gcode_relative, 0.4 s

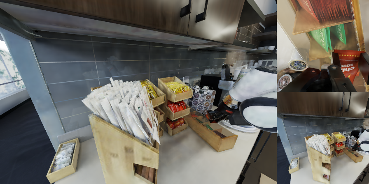R 369 -146 154, 35 -27 -90, 62 78 1, 29. Camera 240 454 494, 80 -50 -32, -54 -84 -4

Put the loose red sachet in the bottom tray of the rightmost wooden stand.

G91 G1 X20.1 Y35.0 Z-9.0 A-0.7 B-0.4 C10.3 S0.3
